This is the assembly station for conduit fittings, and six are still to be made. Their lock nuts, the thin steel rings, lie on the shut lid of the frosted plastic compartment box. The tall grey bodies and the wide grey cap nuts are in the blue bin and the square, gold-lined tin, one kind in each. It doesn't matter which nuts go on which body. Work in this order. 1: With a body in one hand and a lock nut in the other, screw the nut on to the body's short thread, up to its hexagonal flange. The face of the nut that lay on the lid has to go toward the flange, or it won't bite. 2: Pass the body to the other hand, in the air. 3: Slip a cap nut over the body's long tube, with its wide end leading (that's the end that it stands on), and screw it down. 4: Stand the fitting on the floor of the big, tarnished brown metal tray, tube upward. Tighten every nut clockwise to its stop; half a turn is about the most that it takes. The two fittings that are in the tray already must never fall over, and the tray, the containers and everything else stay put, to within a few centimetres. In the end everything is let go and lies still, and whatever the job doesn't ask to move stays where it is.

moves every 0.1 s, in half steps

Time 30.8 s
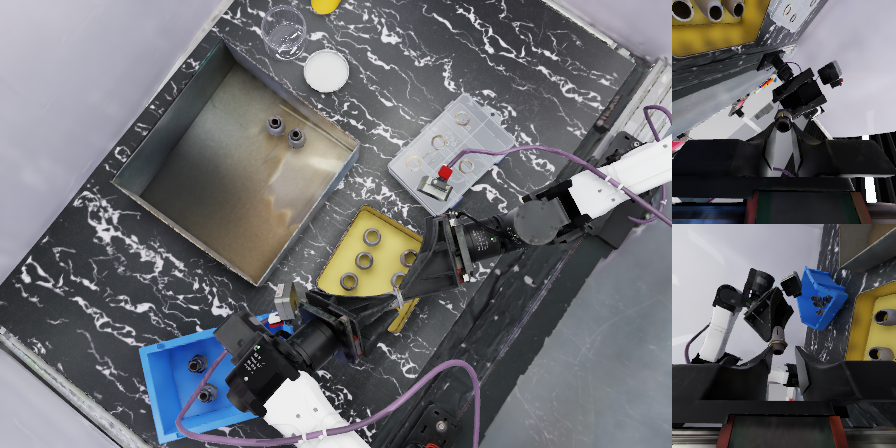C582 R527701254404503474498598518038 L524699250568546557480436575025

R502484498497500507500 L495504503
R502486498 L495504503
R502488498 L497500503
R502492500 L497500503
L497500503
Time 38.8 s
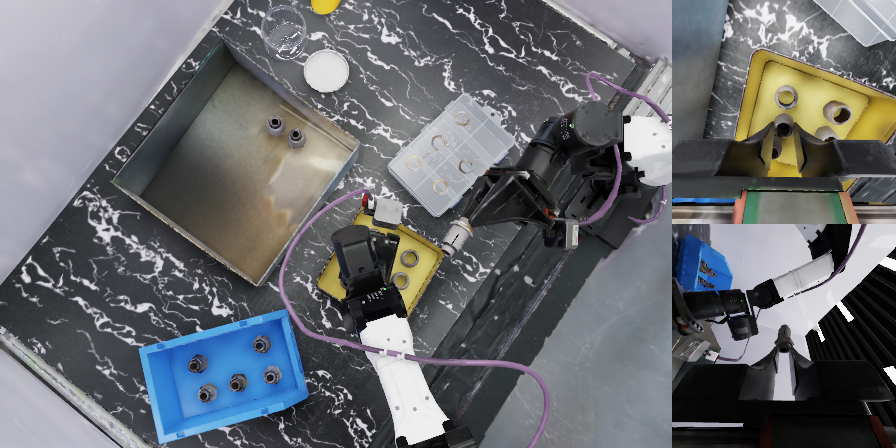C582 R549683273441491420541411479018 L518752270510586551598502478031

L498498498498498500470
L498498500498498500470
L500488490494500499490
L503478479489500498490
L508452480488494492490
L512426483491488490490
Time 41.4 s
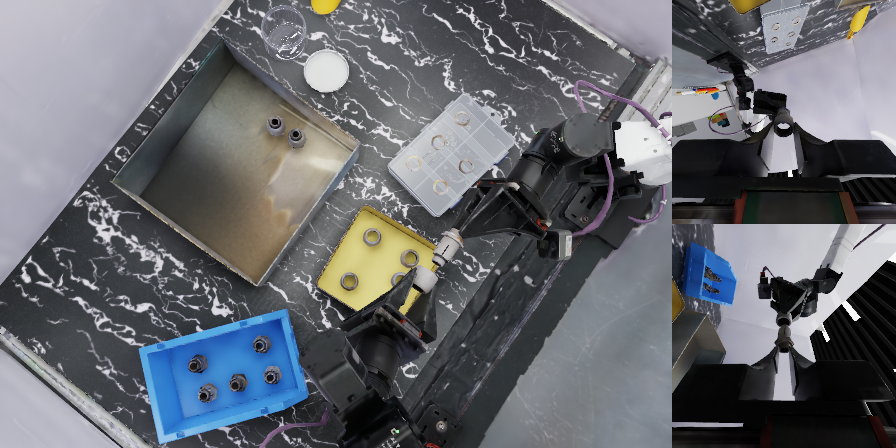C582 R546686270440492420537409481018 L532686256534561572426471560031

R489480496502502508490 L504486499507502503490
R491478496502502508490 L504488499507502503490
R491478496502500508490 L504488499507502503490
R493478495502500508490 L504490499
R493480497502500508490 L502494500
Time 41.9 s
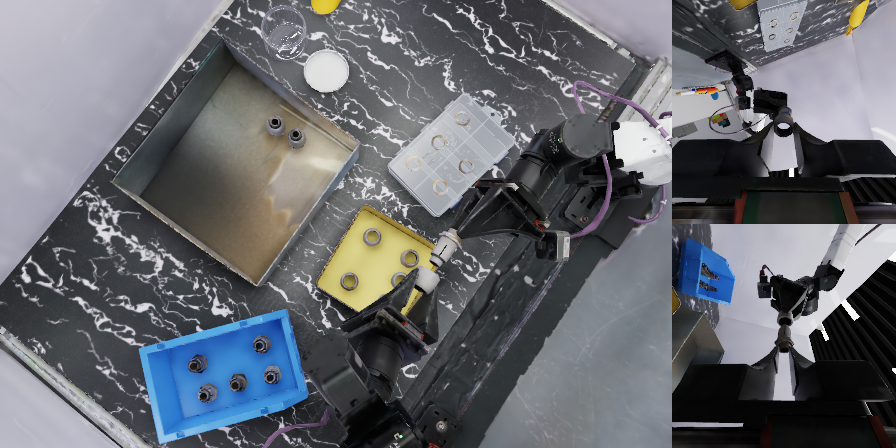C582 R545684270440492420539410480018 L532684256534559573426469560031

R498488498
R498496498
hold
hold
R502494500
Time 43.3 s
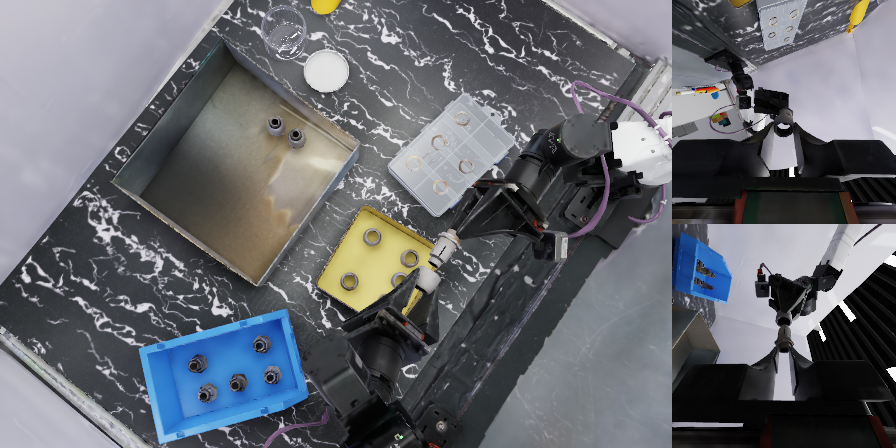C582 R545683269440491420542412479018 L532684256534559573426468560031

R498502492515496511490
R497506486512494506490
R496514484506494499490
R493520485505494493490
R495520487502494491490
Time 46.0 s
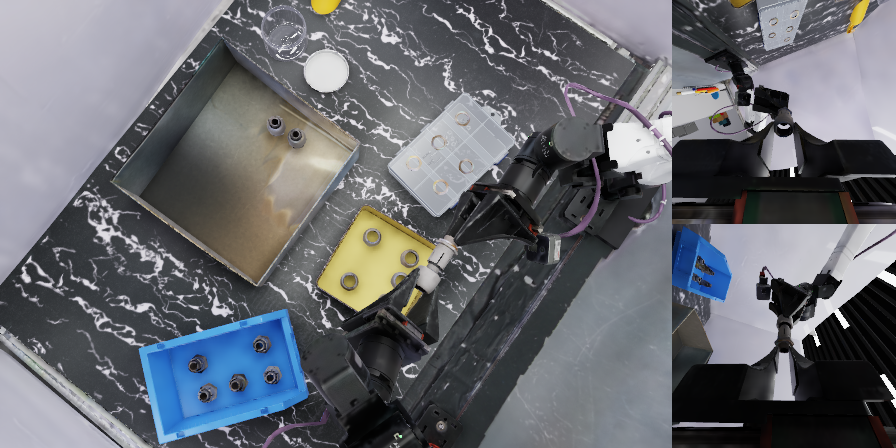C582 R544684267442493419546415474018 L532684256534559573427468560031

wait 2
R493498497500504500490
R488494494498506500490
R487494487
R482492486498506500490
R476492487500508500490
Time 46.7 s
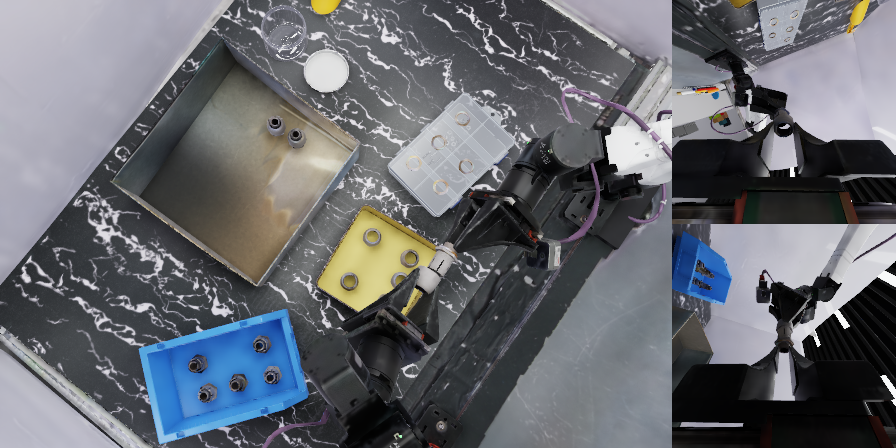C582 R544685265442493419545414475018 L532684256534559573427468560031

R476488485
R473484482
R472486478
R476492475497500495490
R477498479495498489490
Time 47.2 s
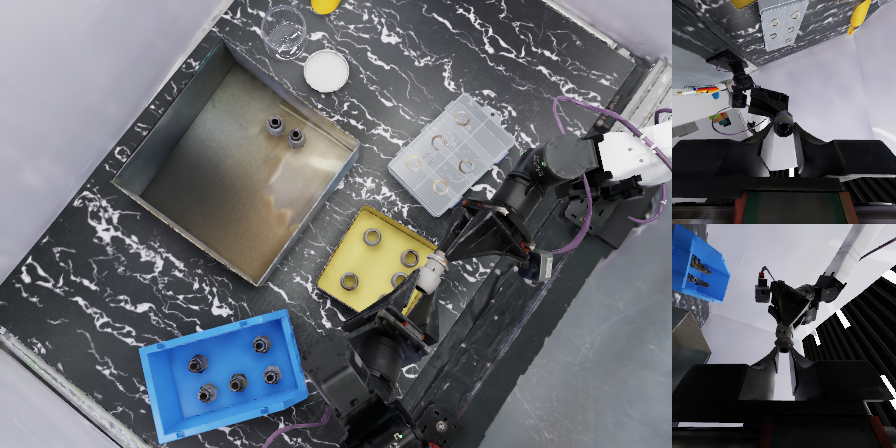C582 R541684262440493421545415473018 L532684256535559573427469560031

R479504480480496466490
R479510478467494444490
R485510481448490416490
R492510481437488395490
R498506482431486385490 L504494501
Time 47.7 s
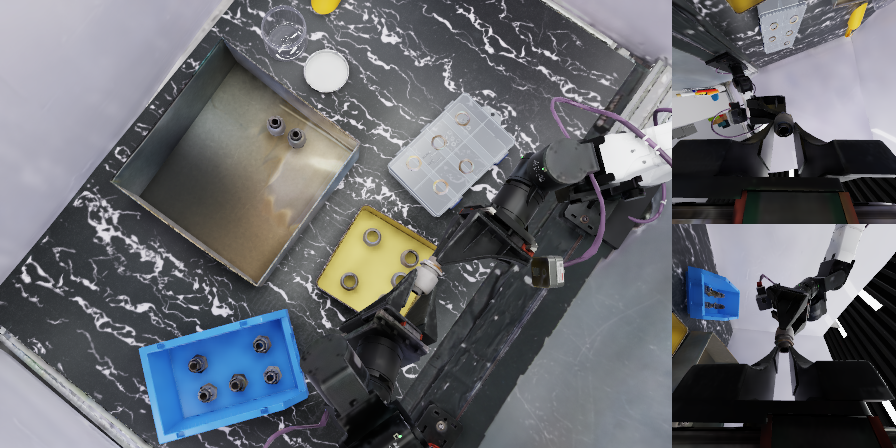C582 R539683260440493420518402495018 L532685256533560573426469560031

R502502483428484381490 L504494501
R505500487428484381490 L504494501
R508498488426484384490 L502496502
R508496488426482384490
R508492488426480384490
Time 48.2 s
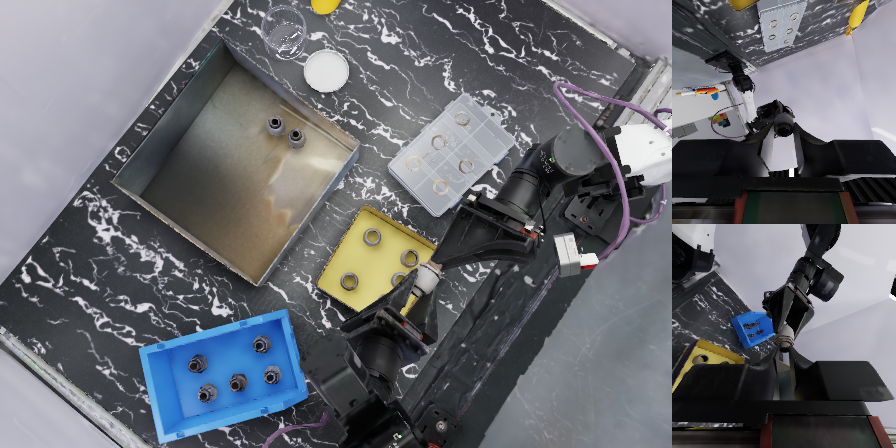C582 R539681260441493420461415536018 L532684256534559573426469560031

R508490488427480385490
R506488488427478385490
R506486488425478388490
R504484489425478388490
R502482491426480390490
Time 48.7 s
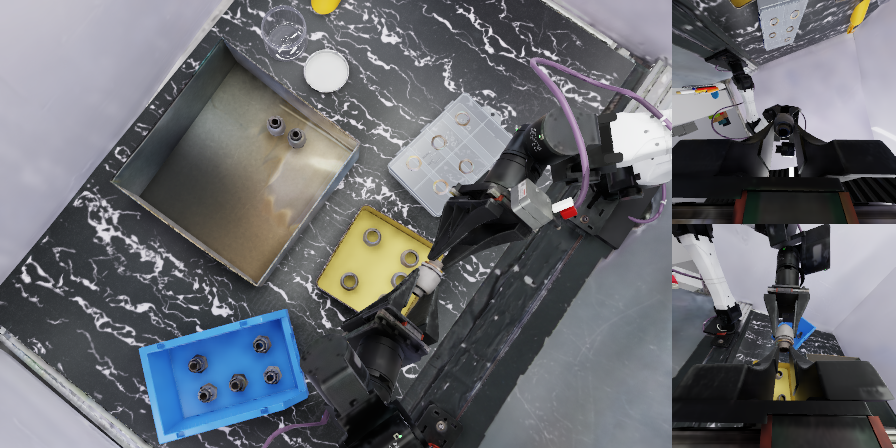C582 R538680261443493418423472556018 L532684256535559573426469560031

R500480492426480392490
R500500500500500500490
R500500500500500500490
R502500500509502512490
hold
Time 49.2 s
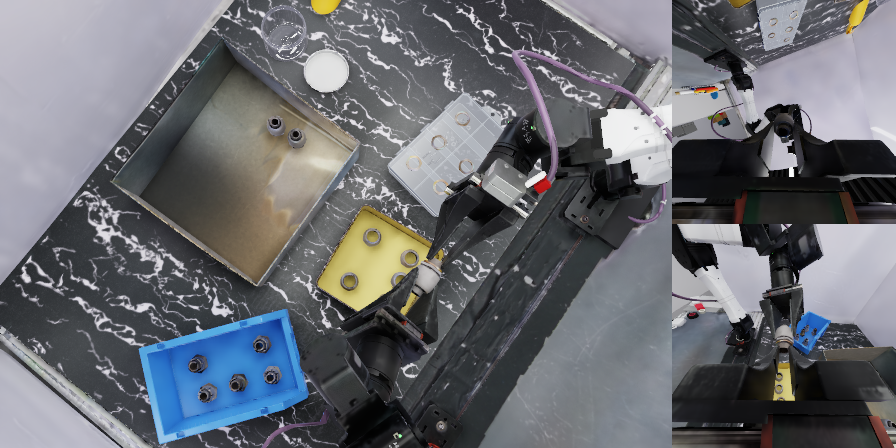C582 R537679261443492418419491557018 L532684256534559573426469560031

hold
hold
R502498498485496479490
R505496497472492457490
R503496497463490447490
R501496496460488441490
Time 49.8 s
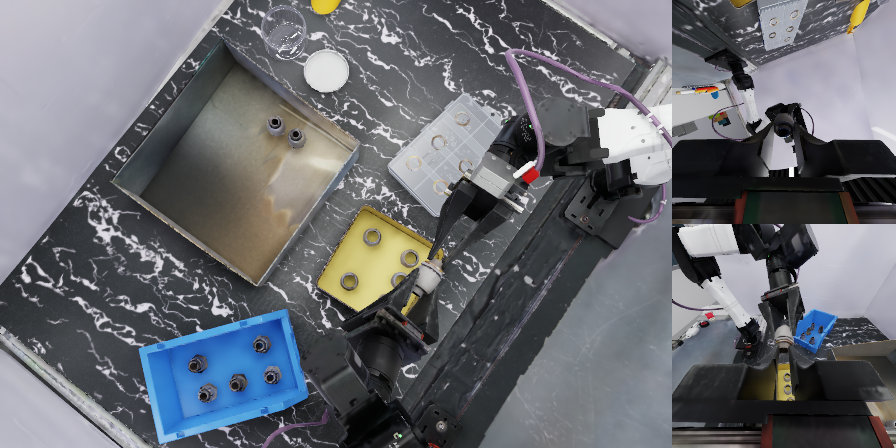C582 R537679261443491418418506557018 L532684256535559573426469560031

R500500500500500500490
R500500500500500500490
R500498500503502505490
hold
hold
R510500506500498500520 L503500493498502498490
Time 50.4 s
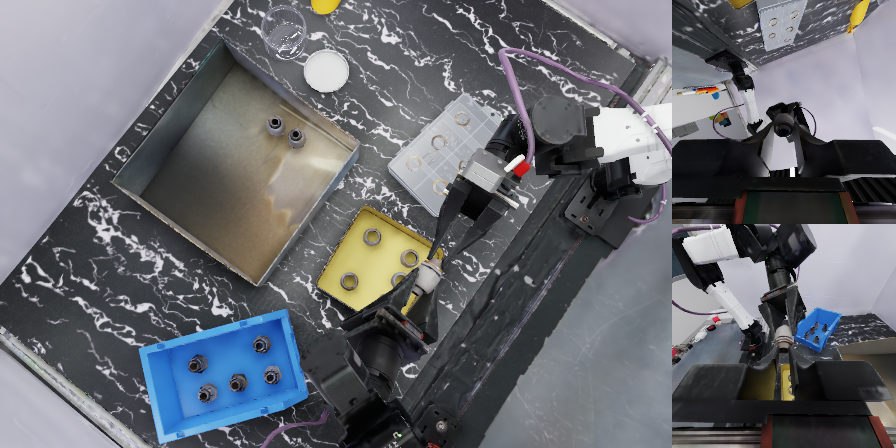C582 R537679262443491418418510556018 L532684256534559573427468560031

R517502511500496500520 L505502487
R523512528503500497518 L495504477499504504490
R524518544505504497500 L484512467498506509490
R511546555519518492520 L449538483492512537490
R497578558533528484520 L415560503488518564490
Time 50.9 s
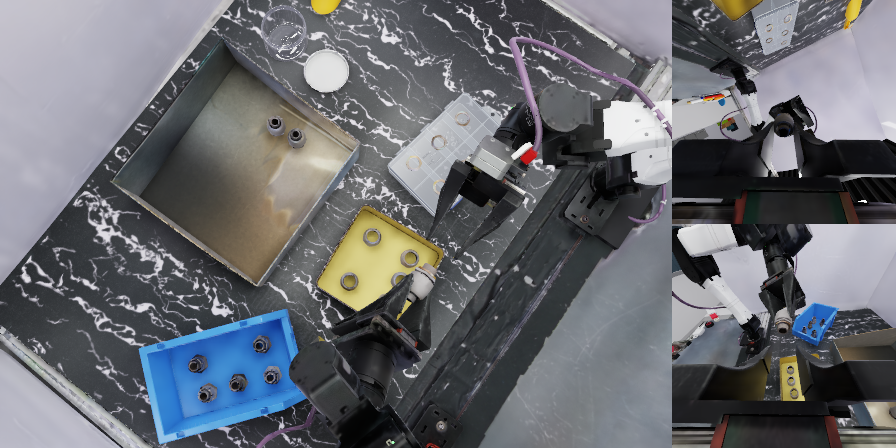C582 R540683267441495420419509559048 L528683255531560574434458562031

R492610555552532478515 L388586530479530587490
R490628562566536475500 L366608541472536601490
R497630568581530475500 L352616544468544610490
R506616570594522479500 L348610545467552614490
R518598572604504480500 L345606548463558615490
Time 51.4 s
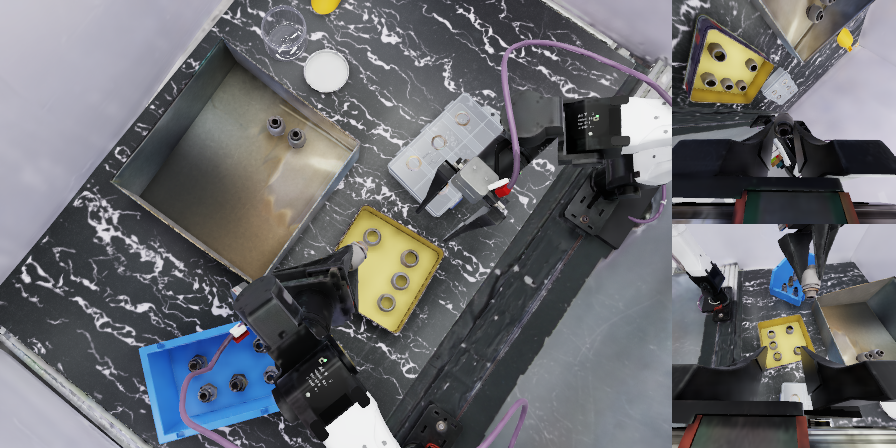C582 R539703277431532435430494571056 L505700266508580560481442579031

R531592573612492478500 L343604548458562614490
R541592579618474471500 L347602549454566611490
R549598581623460462500 L347598549449568608490
R558592583623442453500 L349594549447566602490
R564582584619428448500 L352590550444562597490
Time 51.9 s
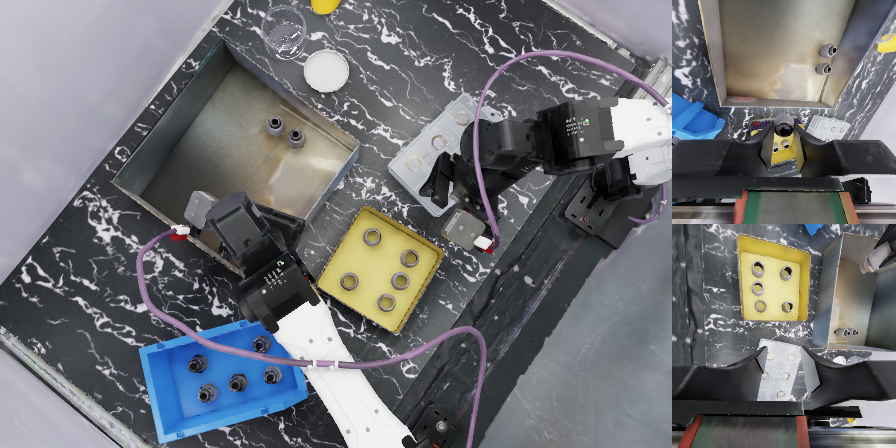C582 R544718287450578461416467542056 L480718280478587544545470584031

R566570581612414442500 L368590549449552583490
R565560577605406437500 L381588552455542574490
R549556563586410437500 L421592532474522547490
R534554552571416441500 L456594516487508525490
R515554529542446462500 L483586489492498510490
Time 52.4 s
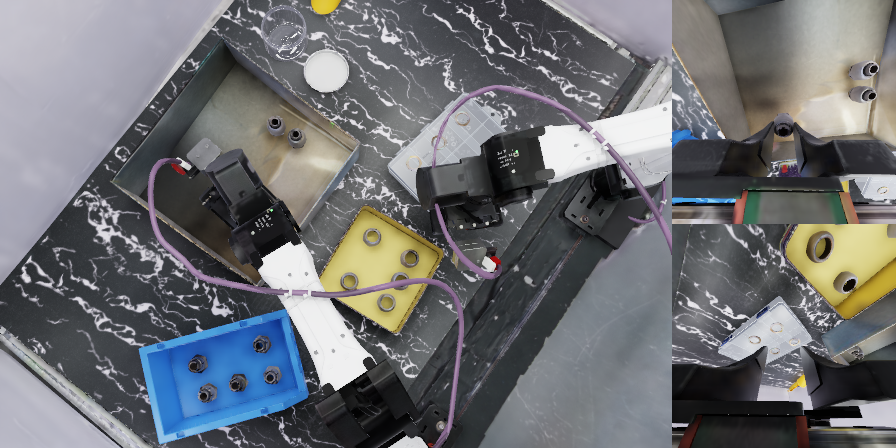C582 R550732296492600495402491482056 L466735290462585537569500572031

R501554514521474483500 L498586472488494503490
R508540506508490492500 L498566472486494501490
R518538506504498491500 L496548474488494503490
R518526506504498491500 L493534479488494503490
R515518505504498491500 L495528477490492502490
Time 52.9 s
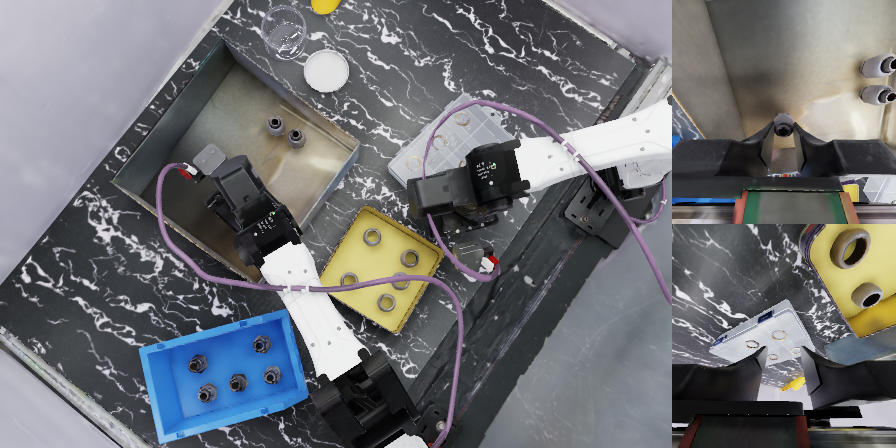C582 R550738297497600499403497476056 L467741290462585536569501572031

R513512505504498491500 L496528474488492503490
R513510505504498491500 L496528474488492503490
R513510505504498491500 L497526476490494502490
R513508505504498491500 L500520482492494500490
R512506506503498493500 L500512490
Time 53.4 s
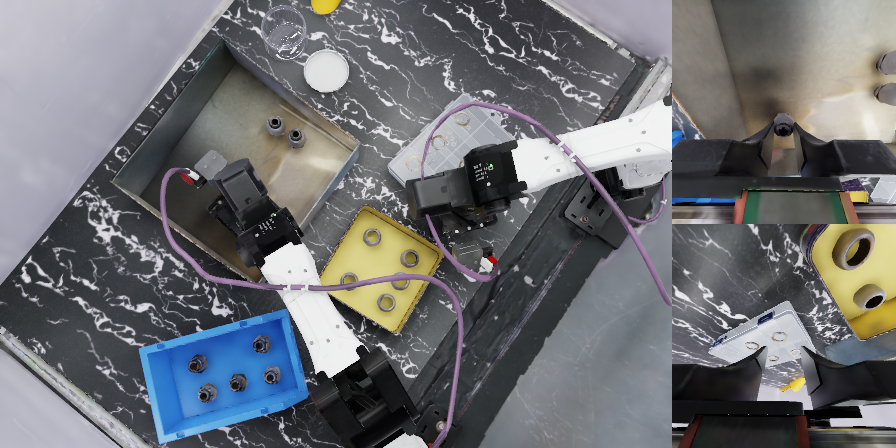C582 R550739297498600500403498475056 L466744287460586531568505573031

R511504504503498495500 L499504496
R509500502
R509500502
R509500502
R506500501
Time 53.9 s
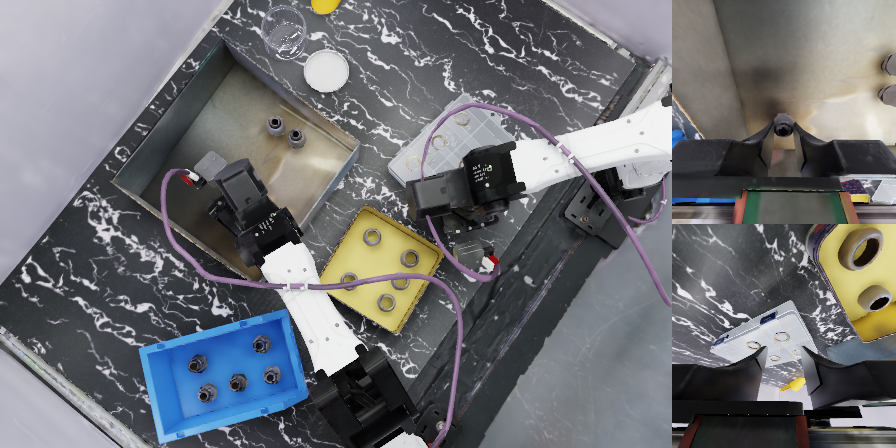C582 R551739298500600501403500475056 L466745286459586530567506574031

hold
hold
hold
hold
hold
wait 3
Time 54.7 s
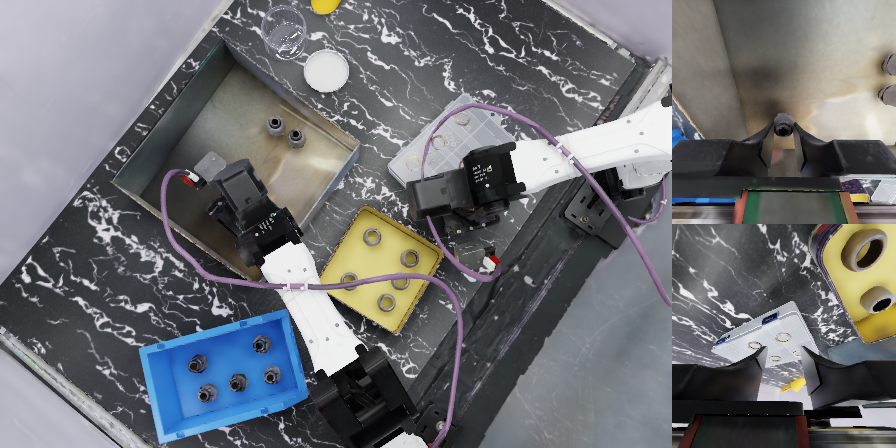C582 R552739298500600501403501474056 L466745286460586530567505574031

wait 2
L500496502
L500496502
L500496502
L497504507504502501490
L496512509
L496522509
L497530507
L498534502
L500534500
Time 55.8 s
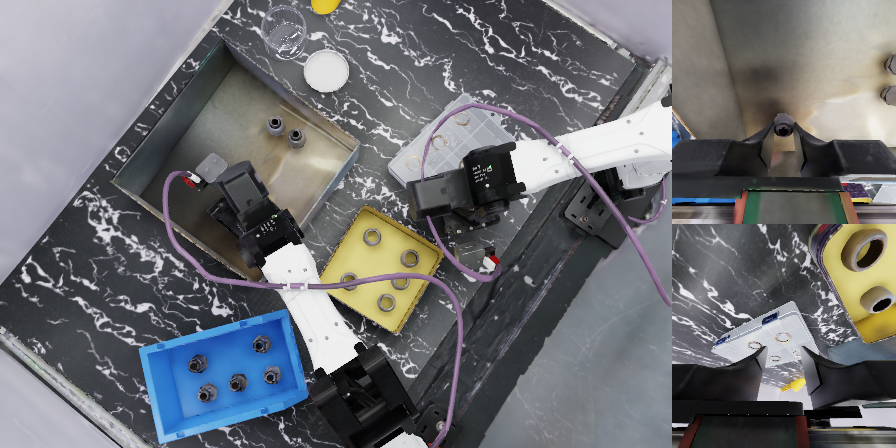C582 R552739298500600501403501474056 L466747286460586531567505574031

L498528502500500500490
L500526500
L503526493496500499521
L504526491493500497521
L512502481491500496520
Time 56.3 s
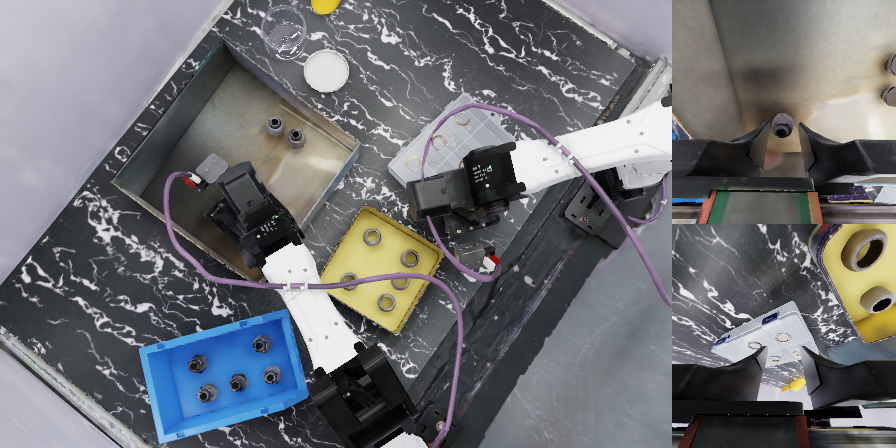C582 R552739298500600501403501474056 L466747286459586531567505574049

L520478473488500494500
L529442473490508492500
L532404480495516495500
L528372459501546494491
L525356429506574492491
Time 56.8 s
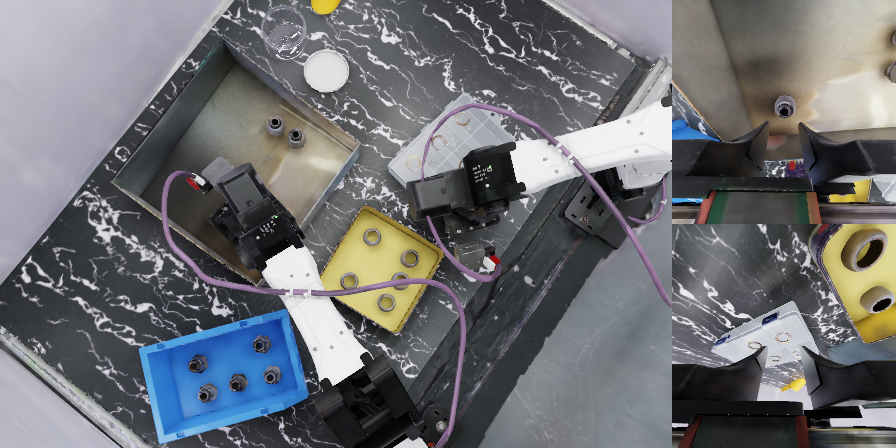C582 R552739298500600501403501474056 L471740281467590529573505568046

L518364383513594493493
L509388344513600495500
L509428324516596500500
L514452329524594505500
R496506501 L524490345532586505500
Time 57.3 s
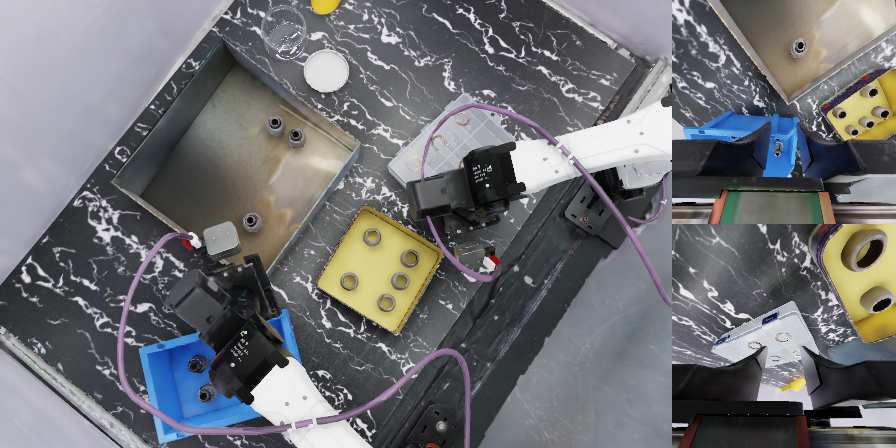C582 R552739298500600501403501474056 L469721250486586548596499529042

R494512501498502502500 L523512357538576506500
R495518503 L517546377538554506500
R495524503 L514568392537536502500
R495524503 L512570446527520500500
R494524501 L503560495519510502500
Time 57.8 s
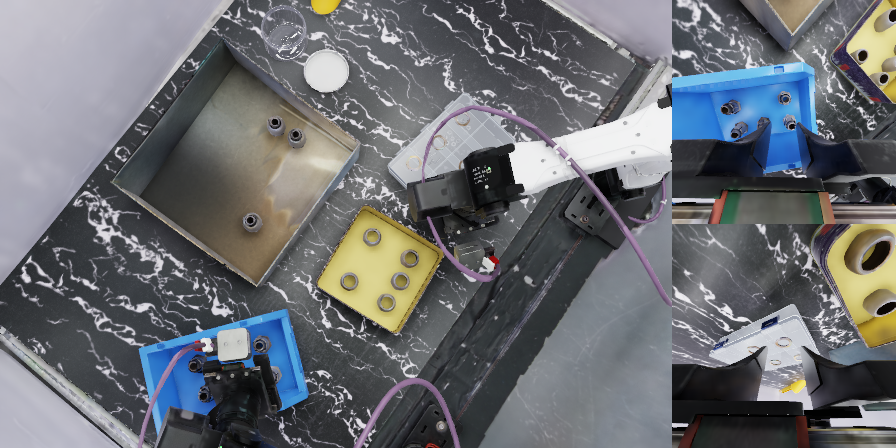C582 R552742298499600501403500474056 L471732224498579561599492513042

R498522502 L502540528513510505500
R500520502500500498500 L512534534510510500500
R499516504 L514526526507508496500
R497512503 L513518520507506494500
R497510503 L511512514507504494500
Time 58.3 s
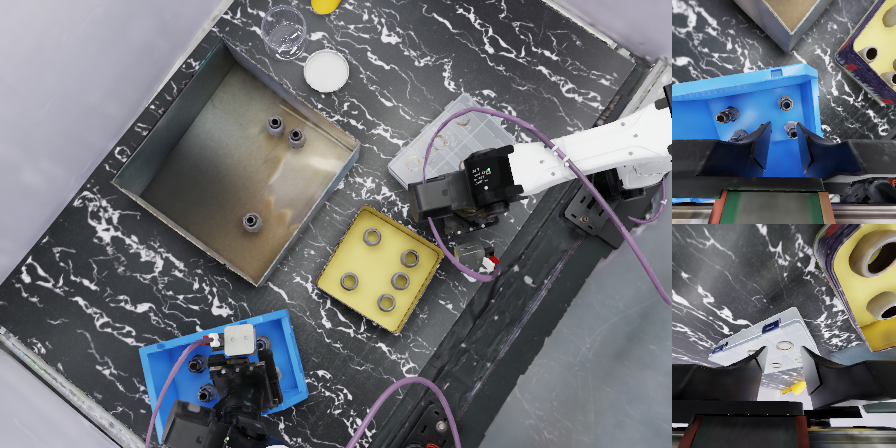C582 R552744298499600501403500474056 L471736226498578562599495510042

R498510500 L511510514507504494500
R498510502 L513510513507504494500
R498510502 L513510513507504494500
R498510502 L513510511507504494500
R500510500 L510504508505504495500
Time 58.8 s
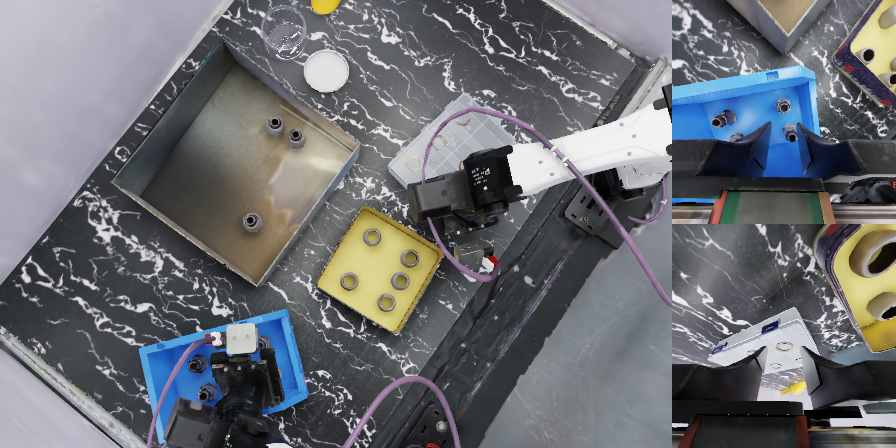C582 R552744298499600501403500474056 L472737227499577564599493509042

R500508500 L505500505
R500504500
R500504500
R500504500
R500504500
R500504500
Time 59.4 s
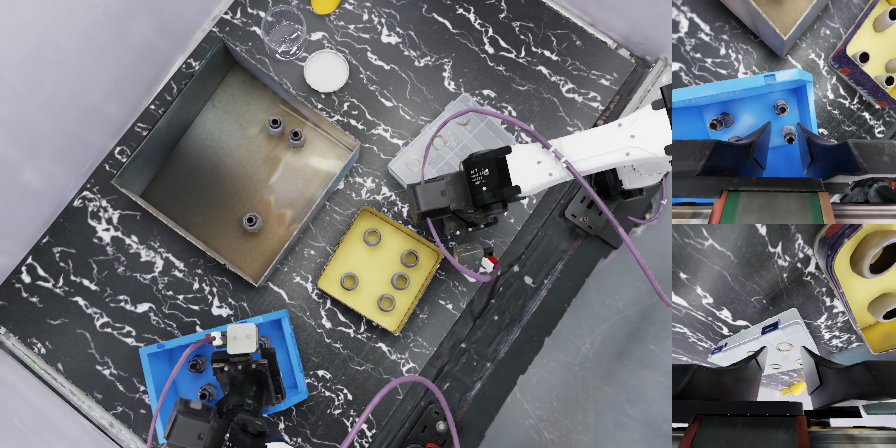C582 R552744298500600501403500474056 L473738228501576565599492508042

R500504500500500498486 L494502508499502506500
R500504500500500498486 L485502516500504510500
R500504500500502498482 L484508520500502510500
R502504500500502498491 L484516518500500508500
R502504500500502498487 L483528516500498508500
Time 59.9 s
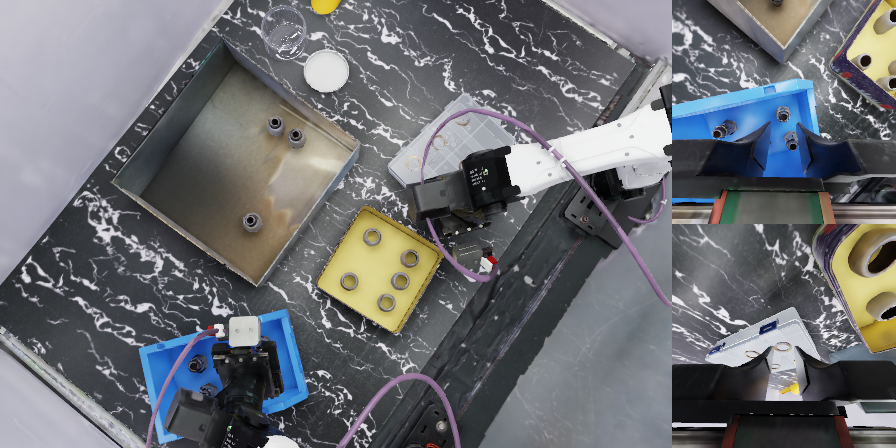C582 R552744298499600501403499474036 L472738230501575566600495505042

R502504500500502498492 L487538515499496506500
R502504500500502498487 L491544514
R504504499500502498491 L491544512497496503500
R504504499499502496474 L491538506
R504504499500502498475 L494532499494496501500
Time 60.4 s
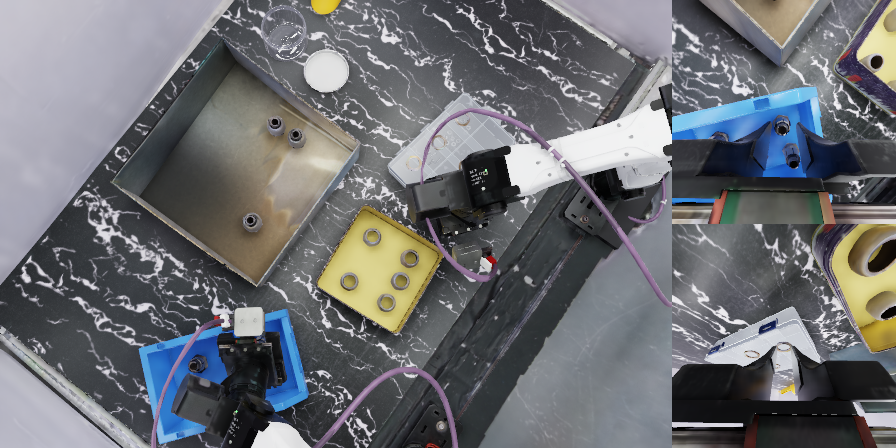C582 R551744298499600502403499474026 L473745234502575567600494504042

R504504499500502498476 L495522495494496501500
R503504497500502498476 L492514494494496501500
R504504499 L490510494495496503500
R504504499 L490508494495496503500
R504504499 L490506494495496503500
R504504499 L492506494495496503500
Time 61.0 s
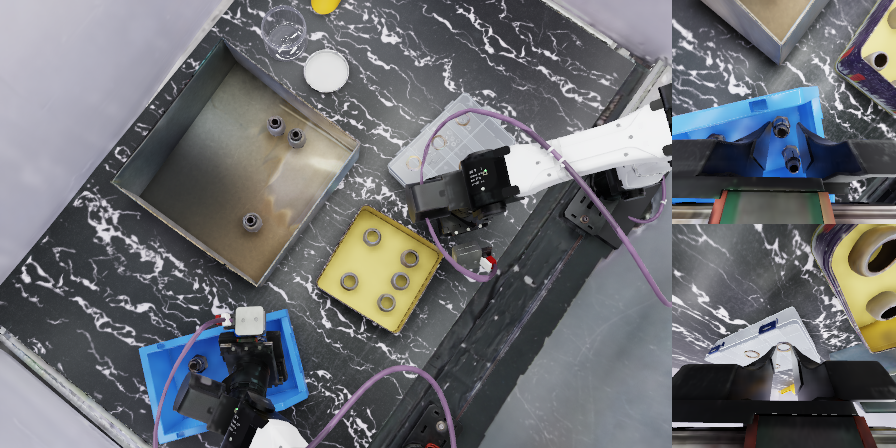C582 R551744298499600502403500474026 L473747234502575566600493504042

R504504499 L492506494495496503500
R504504499 L495504495
R504504499 L497504497
R504504499
R504504499
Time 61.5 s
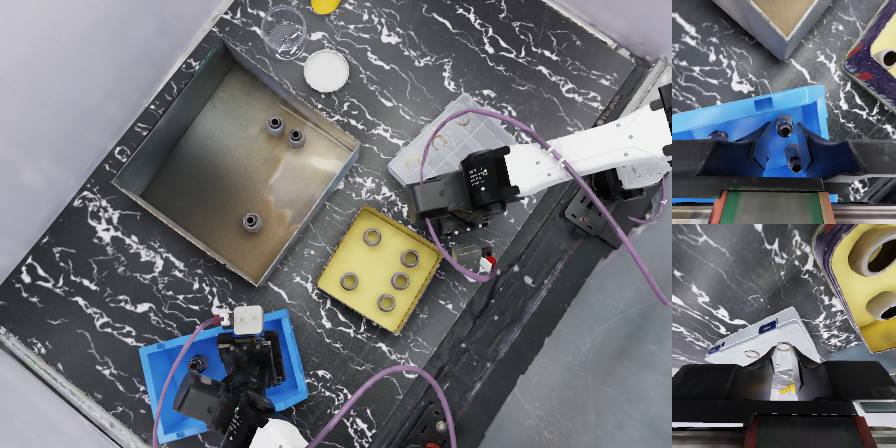C582 R551744298499600502403500474026 L472748233500577564600495506042

R504504499
R504504499
R504504499
R504504499
R504504499 L502500500502500500460
R504504499 L502500500502500500460
R504504499 L500500500502500500471
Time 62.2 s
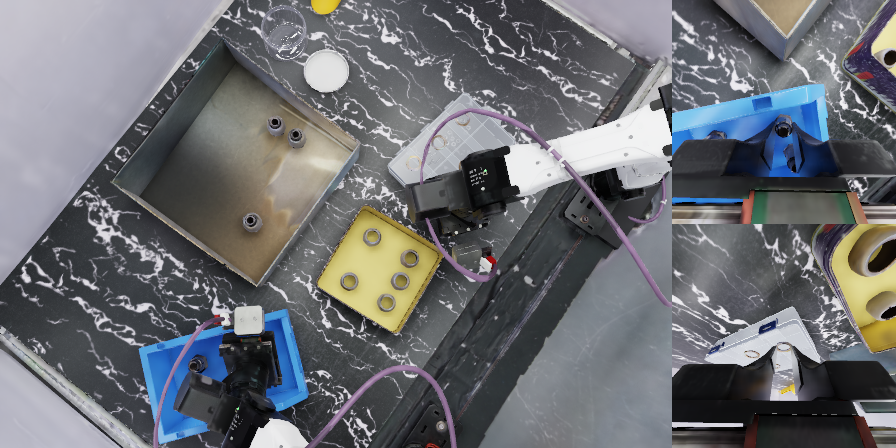C582 R551744298499600502403500474026 L472748233500577564600495506027

R504504499 L500498500502500500474
R504504499 L500498500502500500474
R504504499 L500498500502500500474
R504504499 L509488496499500496490
R504504499 L519476494498500490490
R515490501499502494490 L527448494498496484490
R525476502499502488490 L533420492497492478490
R512446506503500495490 L549378507505474458490
R498418509506498501490 L559344523511456442490
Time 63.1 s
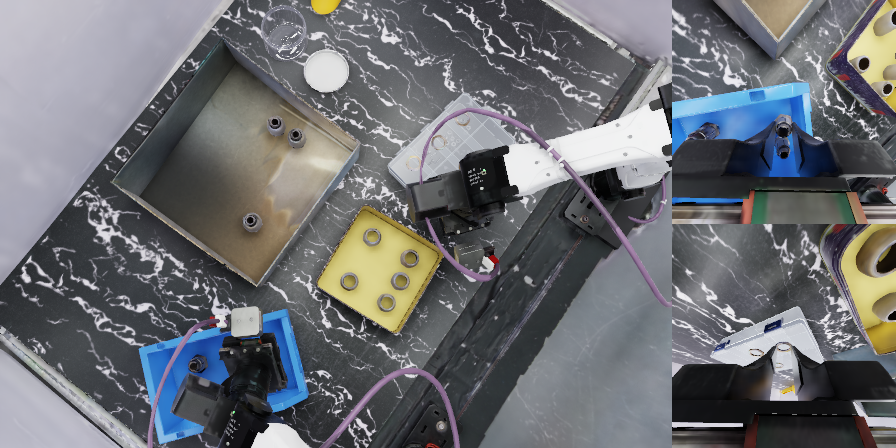C582 R553743298503600502403503474026 L476740232505577563598483512027

R454388478517478539490 L589342537510444418490
R422368448531456573490 L615354545505442396490
R421352407539442600490 L639376550494444376490
R421340379539434618490 L647390550485444364490
R437338375532448624490 L648400548471446355490
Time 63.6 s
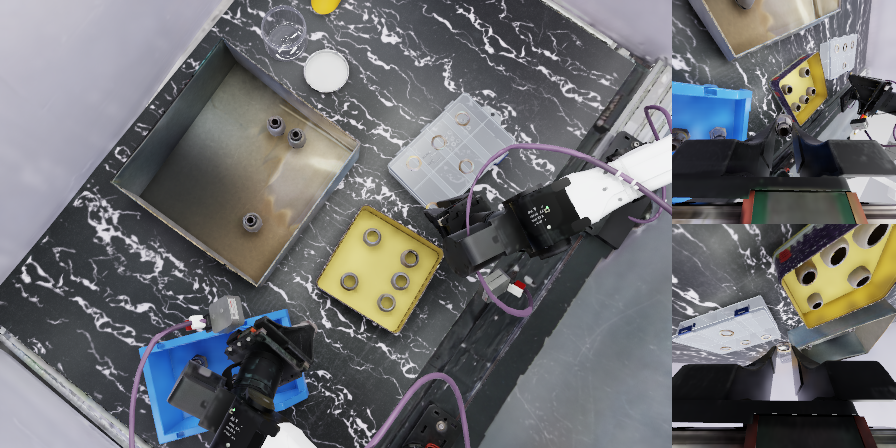C582 R545725282463592510421475444026 L493718241526569568566436540027

R443334378525458626490 L645406549457450350490
R458332380512474622490 L636410549446454352490
R471326383499482619490 L628410549436460357490
R486342394487490604490 L615418544435468377490
R495356407479494589490 L600428543437478393490
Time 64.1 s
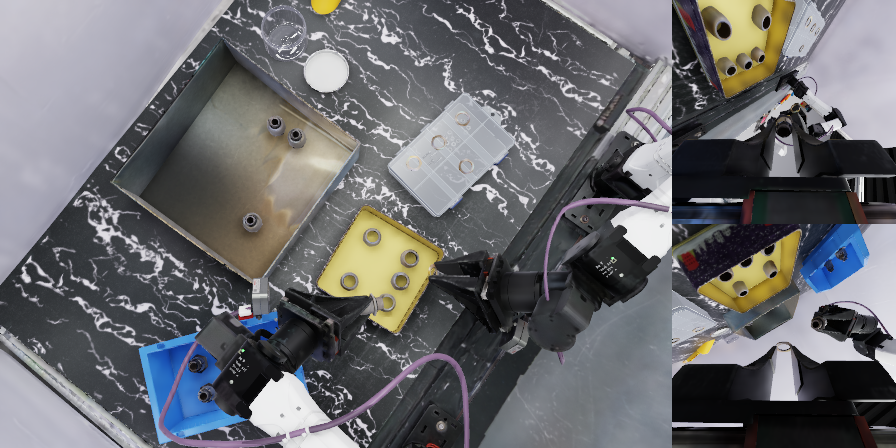C582 R542709256418557500463447424026 L517709250562555556497430572027

R480394441477502561490 L570446529460488433490
R464430469479506535490 L545462516482496467490
R458456495484510520490 L520470506495498487490
R461460507489512515490 L511474502501498494490
R472442502486510518490 L508474500
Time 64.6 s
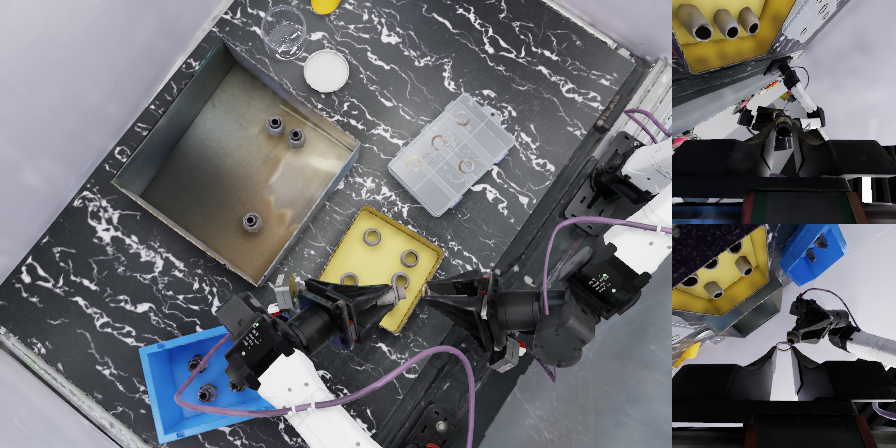C582 R538708251412548498470442425026 L523707253570550551483442580027

R480432494484506518490 L508474500
R487434495484504518490 L508474500
R489440496486504518490 L508474500
R491442498485504516490 L508476500
R491442498485504516490 L508478498
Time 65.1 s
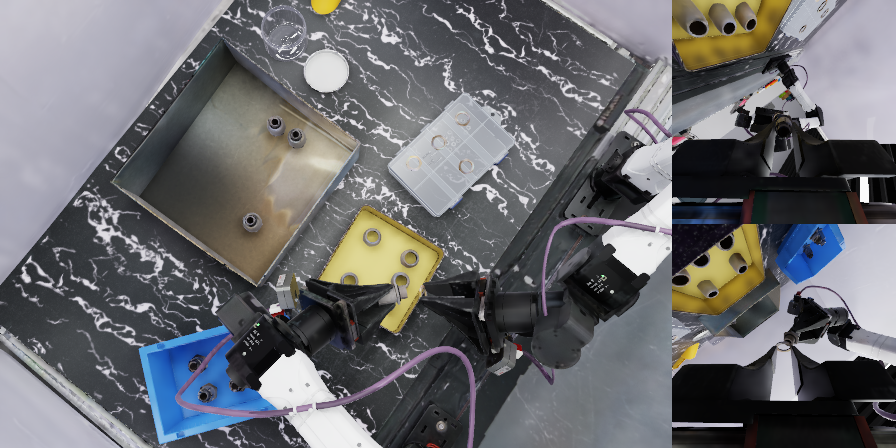C582 R537706250411546498471440426026 L524706253570549552482442579027

R492446500487504515490 L504482499
R494454501489504513490 L500488500
R499468506492504510490 L498496500
R502478508495504507490
R501488506
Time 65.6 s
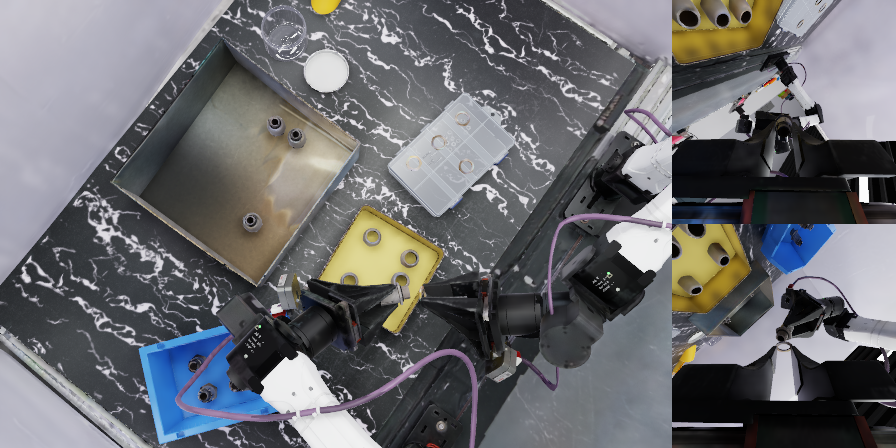C582 R536699250408540496474433430025 L524703253570548552482441579027

hold
R500506502
R502506500
R502508500
R502508500
R502506500
R502508500
R500506500
R500506500
R500506500
R500506500
R502506500
R502506500
R500506500
R497510505507496503490
R494512510512492506490
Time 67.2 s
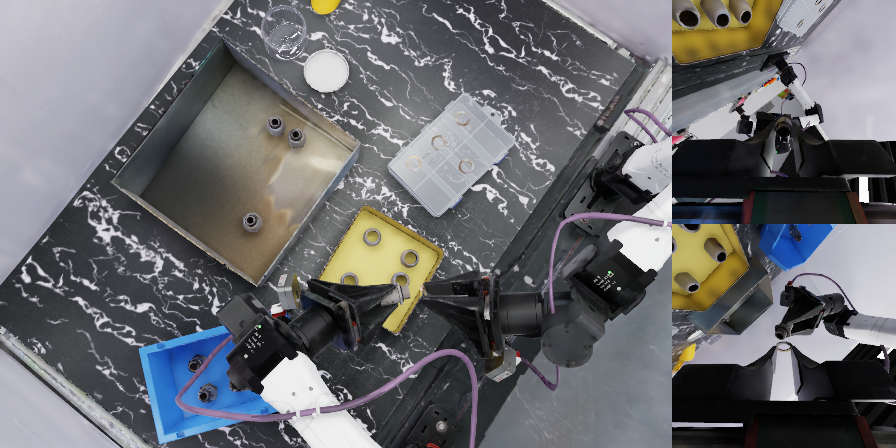C582 R536699251408539497474434429025 L524703253570548552482441579027

R496512509512494506490
R497508505507494505490
R488494492499494504490
R479494490495496503490
R478500493495498503490
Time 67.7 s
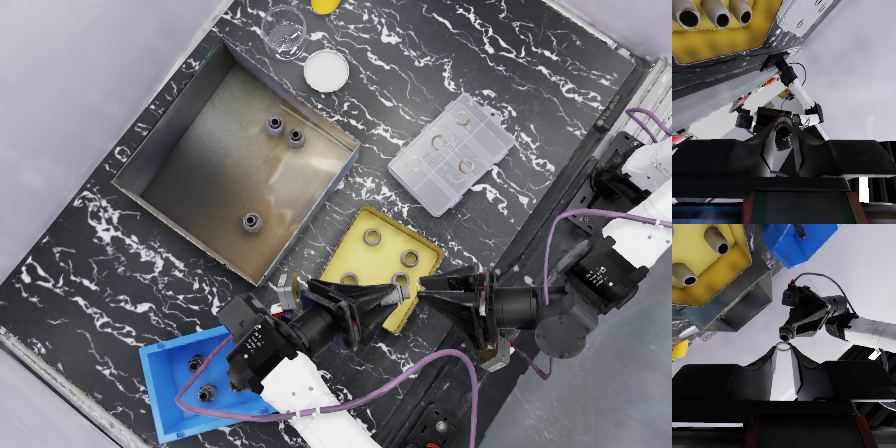C582 R534700253407538499476437426025 L524703253570548552482441579027

R479502488494498501490
R484502483494496501490
R488498484494494501490
R488492484493494504490
R489490486493496504490
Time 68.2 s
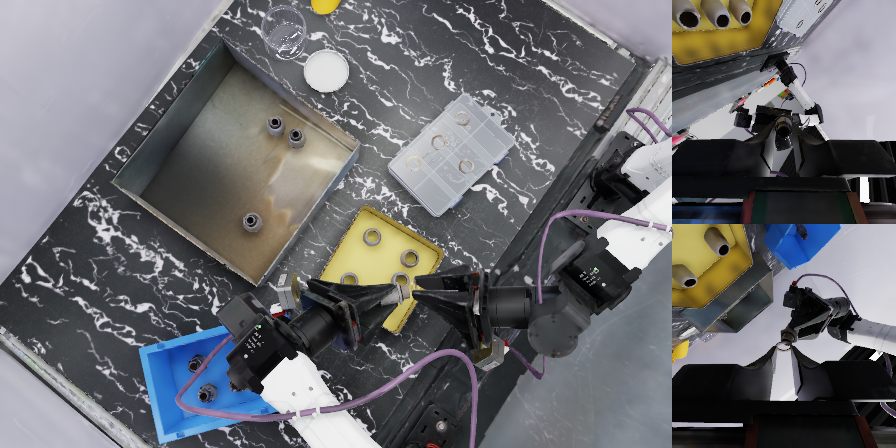C582 R533701253407538499476437426025 L524703253570548552482441579027

R491492486492496502490
R493494487494496501490
R494496491
R497496495
hold
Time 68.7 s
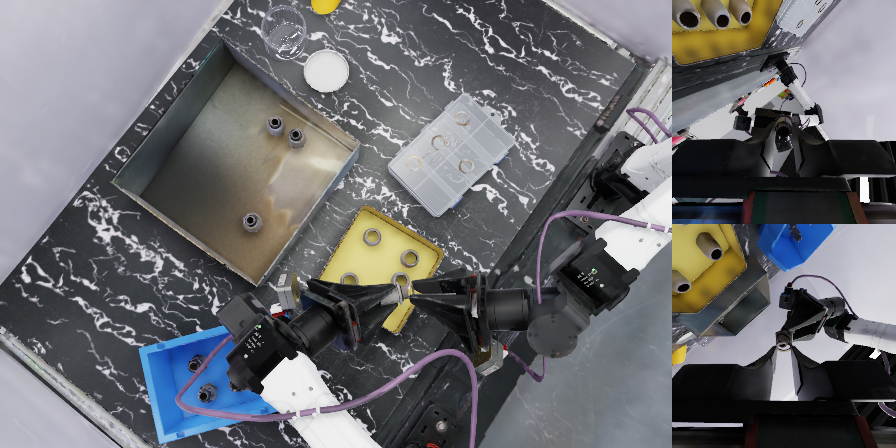C582 R532700251407537496477435427025 L524703253570548552482441579027

hold
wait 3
R498502500
R493504497
R493504497
R496502499
